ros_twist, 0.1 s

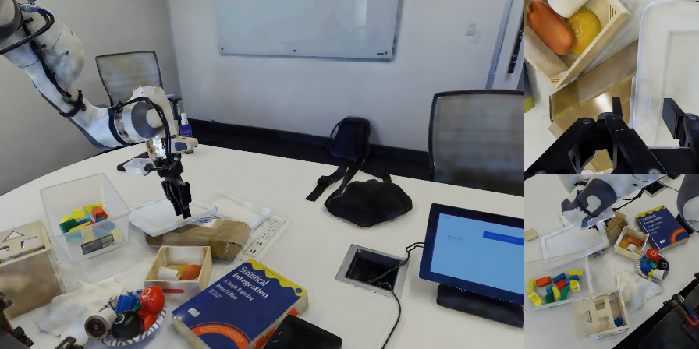R 662 58 113, -11 -26 -96, 38 88 -28, 44. Camera 38 -536 631, 79 43 -44, 46 -89 -3

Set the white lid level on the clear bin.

twist: {linear: {x: -0.002, y: -0.007, z: -0.029}, angular: {x: 0.00, y: 0.00, z: 0.00}}
gripper: {position: 0.044}
